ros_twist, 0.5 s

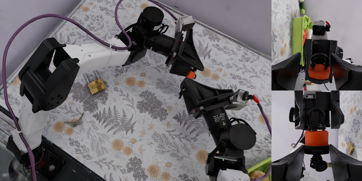R 405 -8 199, 65 76 0, 0 0 -100, 48. L 464 -5 190, 19 -98 -11, 1 -11 99, 61. Camera 139 -6 762, 29 19 -94, 54 -84 0

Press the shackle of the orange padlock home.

right_twist: {linear: {x: 0.000, y: 0.000, z: 0.000}, angular: {x: 0.00, y: 0.00, z: 0.00}}
right_gripper: {position: 0.004}
left_twist: {linear: {x: -0.001, y: -0.003, z: 0.001}, angular: {x: 0.00, y: 0.00, z: 0.00}}
left_gripper: {position: 0.060}
